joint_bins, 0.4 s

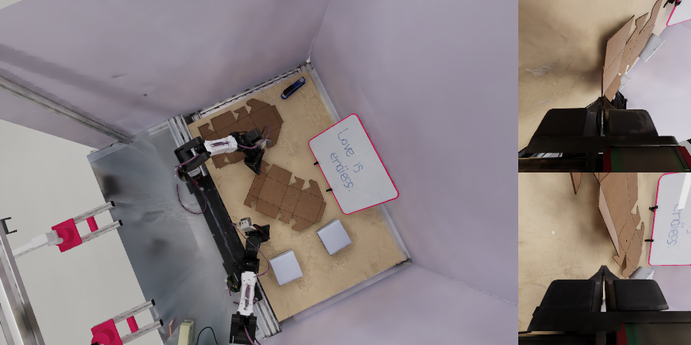R joints 57 66 20 8 12 -48, 212 -93 66, 59 52 -62, 75 -6 66, 0. L joints 0 98 49 -22 47 -46, 296 162 71, 22 -74 -64, 52 -46 72, 2. Camera 236 43 1490, 4 8 -100, 89 -45 0

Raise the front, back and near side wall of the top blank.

125 151 123 162 127 101 0 128 128 128 128 128 128 0
